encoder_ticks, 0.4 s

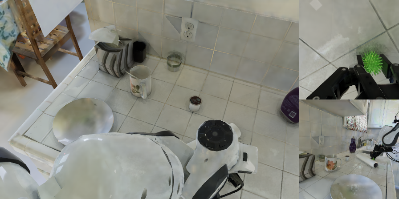R joints -15 13 -12 -133 -3 166 14, 542 -282 20, 28 -21 -94, 60 80 0, 33. Camera 160 -187 760, 59 23 -77, 36 -93 0
1872,2194,1916,540,2012,3935,2212,33

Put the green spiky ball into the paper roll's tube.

1867,2194,1922,542,2022,3928,2203,60
